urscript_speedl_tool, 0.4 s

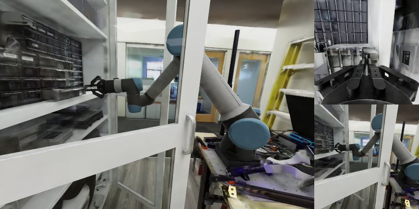R -381 74 705, -99 13 -3, 13 99 0, 7. Camera 121, 1 20 98, 100 -6 0

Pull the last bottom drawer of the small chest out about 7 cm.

speedl(in_tool([0.000, 0.000, -0.001, 0.02, 0.00, -0.02]), a=5)
rq_move(188)
